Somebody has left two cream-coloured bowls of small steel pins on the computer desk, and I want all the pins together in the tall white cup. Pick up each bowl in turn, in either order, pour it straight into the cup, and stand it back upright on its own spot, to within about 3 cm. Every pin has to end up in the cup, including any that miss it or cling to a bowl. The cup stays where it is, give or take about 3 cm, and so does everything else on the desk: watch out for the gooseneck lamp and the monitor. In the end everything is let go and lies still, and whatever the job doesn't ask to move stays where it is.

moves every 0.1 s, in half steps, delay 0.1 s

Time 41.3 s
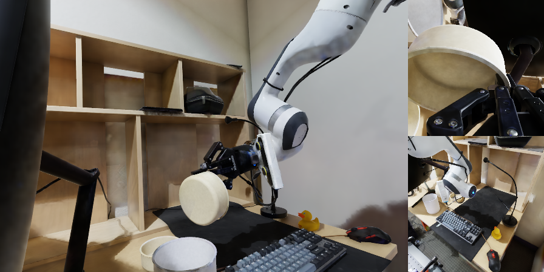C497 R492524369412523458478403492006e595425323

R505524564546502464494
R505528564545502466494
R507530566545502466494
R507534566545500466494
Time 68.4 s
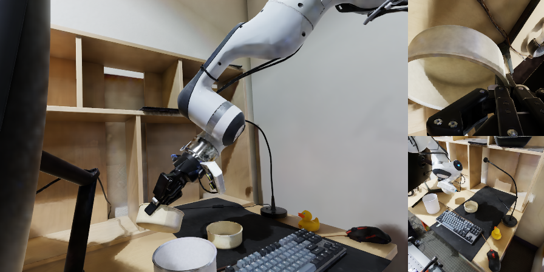C497 R463547370435570470487451414006e574433323

R496590546564482489494
R496588546564482489494
R498586546560482490494
R497584544557482492494
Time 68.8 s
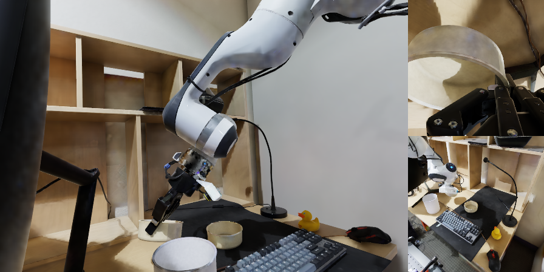C497 R462561374441579486490476403006e568437323

R493582539549484494494
R492574537539488496494
R494562534531490497494
R493550533523492500494
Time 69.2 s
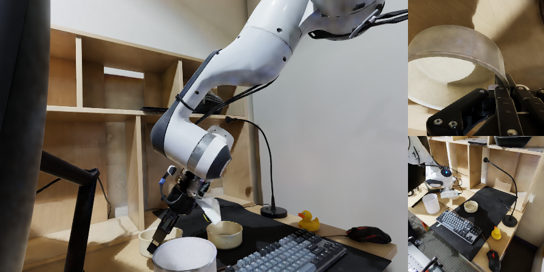C497 R462573377445583498496495400006e562443325

R494538530518494502494
R495530526513496501494
R497522527513498501494
R498514524511498502494
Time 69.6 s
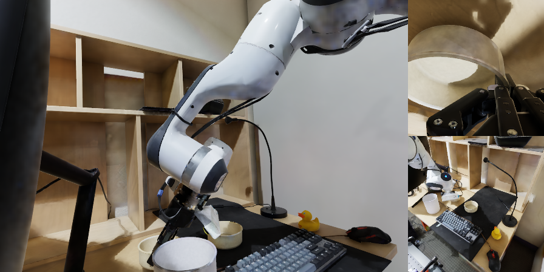C497 R462580378445584501497499400006e559448328

R498512522511498502494
R499512520511496502494
R500512522511496500494
R501514521511496500494
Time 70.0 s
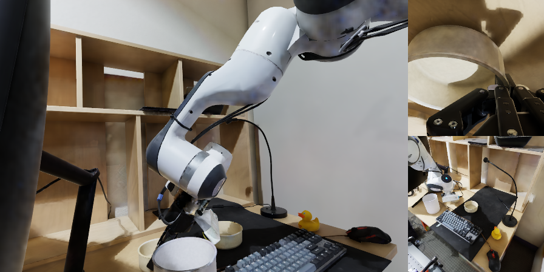C497 R461583378445583501497500400006e558450330

R503512518511498500494
R504510518511498500494
R506510515508498499494
R506510515508498499494
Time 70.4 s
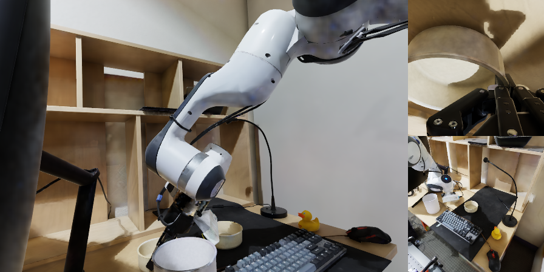C497 R461583379444583502497501400006e558451330

R506510515508496499494
R506510515508496499494
R505508513506498500494
R506506511
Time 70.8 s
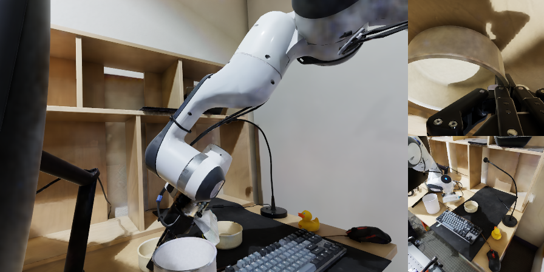C497 R461583380444583503498502400006e558452331

R505506507
R506504504
R504504500
R504504499
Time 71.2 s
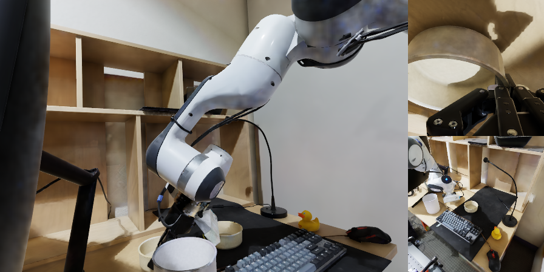C497 R461584381444583504498504400006e559452332

R504504499
R504504499
R504504499
R504504499
R504504499
R504504499
R504504499
R504504499
R504504499499500498534
R504504499499500498534
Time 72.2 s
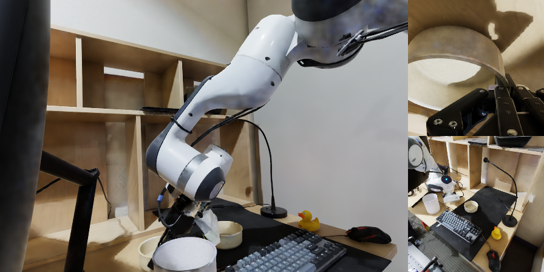C497 R461584381444583505498504400006e559453332

R504504499499500498533
R498492501500500500524
R493480503503498501515
R489476504503498503507
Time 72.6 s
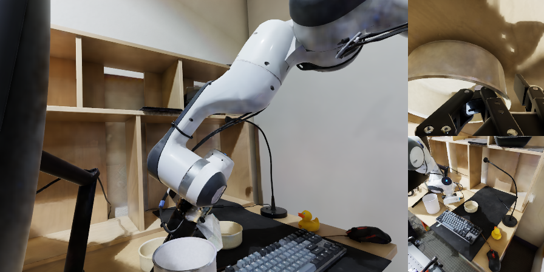C497 R463587381445584504498503400036e558454333

R492478501
R495482498
R498486494
R500492494
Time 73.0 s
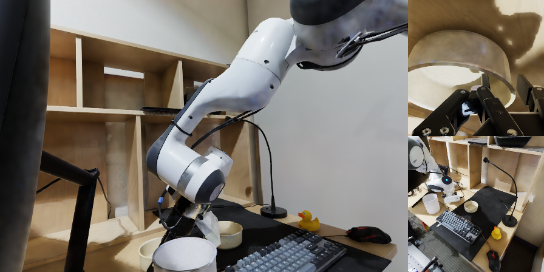C497 R461585382444583505498505400040e559453333

R504498492
R506502493
R506504493
R507502495
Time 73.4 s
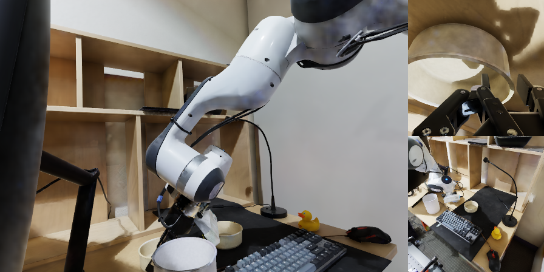C497 R461584381444583505499505400040e559453332

R504500499
hold
hold
hold
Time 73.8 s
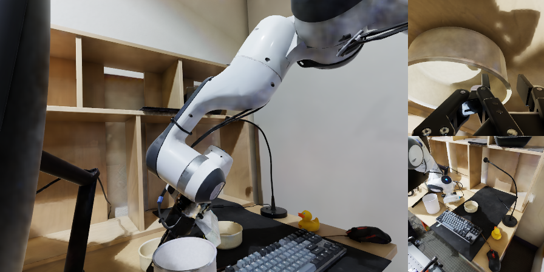C497 R461584381444583505499505400040e559453332

R501476502
R500452500
R500422500
R501400497
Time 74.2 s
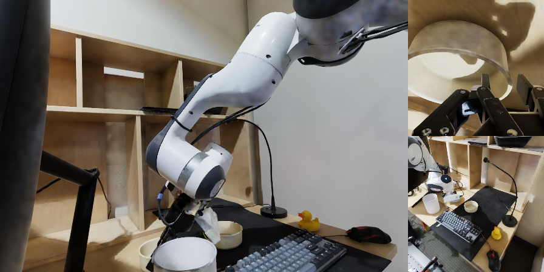C497 R461581381444583505499506400040e560451331

R504394492
R506394487493502498500
R510428486492502496500
R510462486492502496500
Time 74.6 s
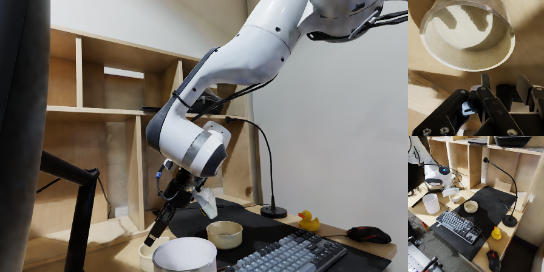C497 R460566383443582507499508400040e563442325

R510492488492500496500
R507508491492500496500
R504512494492500496500
R500508496493500498500
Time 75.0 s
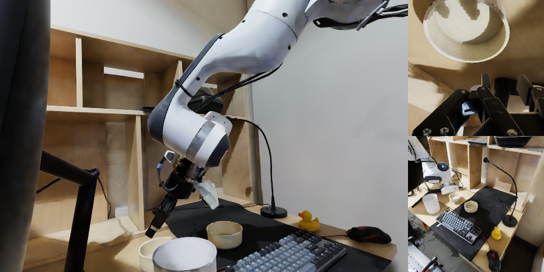C497 R461562381444582507499508400040e564439322

R497504497494500500500
R495502498
R494500500
R494500502
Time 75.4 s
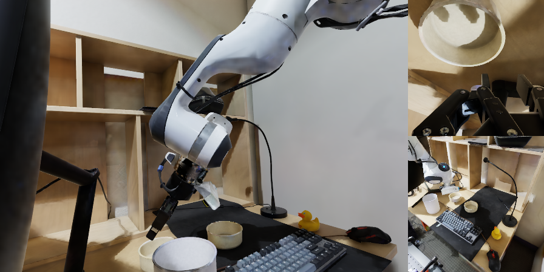C497 R462563381445583504499504400040e564439322

R494498502
R495498504
R495500504
R497500503
hold
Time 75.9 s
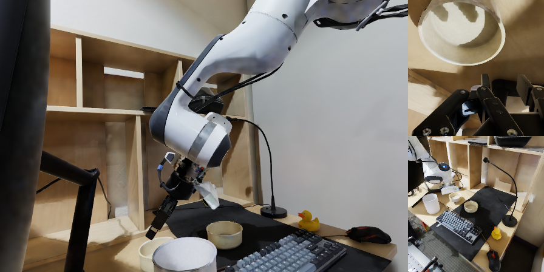C497 R462563381444583504499504400040e564439322

hold
hold
hold
hold
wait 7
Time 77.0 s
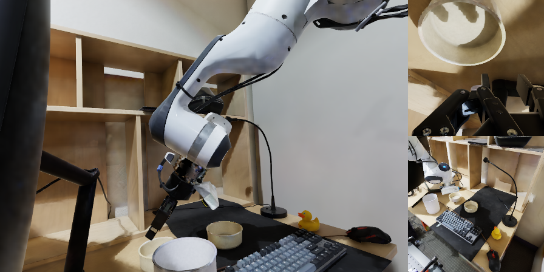C497 R461563381444583504499504400040e564439322

hold
hold
hold
hold
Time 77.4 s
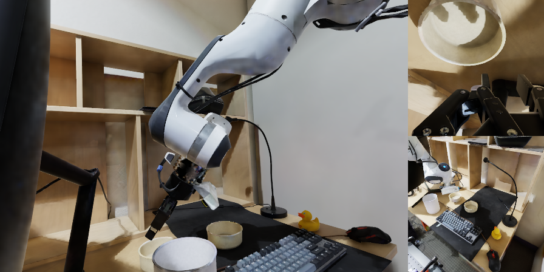C497 R461563381444583504499504400040e564439322

done
